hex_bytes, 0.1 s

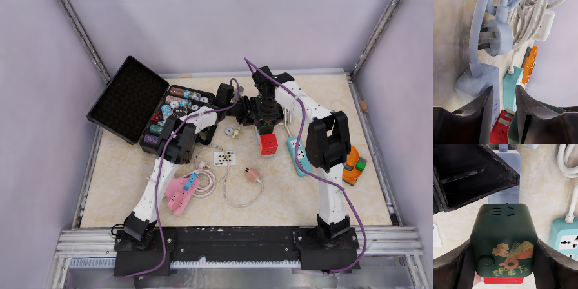R 153 885 588, -2 97 24, 99 -1 14, 58. L 143 935 647, 90 40 16, 40 -91 8, 24. Camera 982, -3 87 49, 100 4 0

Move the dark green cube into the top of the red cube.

8018027FB80D801803CEA80080080080B8017FBB3A
